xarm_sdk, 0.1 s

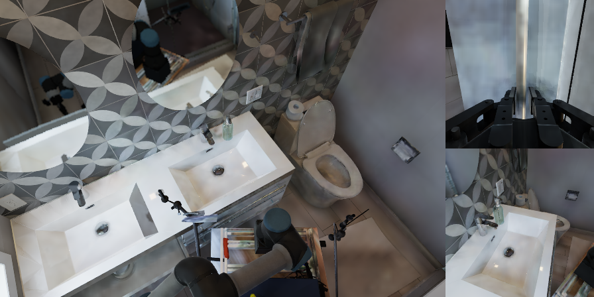R -306 679 -110, 77 35 -53, 46 28 85, 17. Camera -411 242 1472, 53 0 -85, 1 -100 0
arm.set_servo_cartesian([-305.6, 678.6, -110.1, 122.1, 3.2, 116.1])
arm.set_gripper_position(173)

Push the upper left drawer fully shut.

arm.set_servo_cartesian([-294.6, 686.4, -106.2, 122.0, 2.9, 116.0])
arm.set_gripper_position(172)
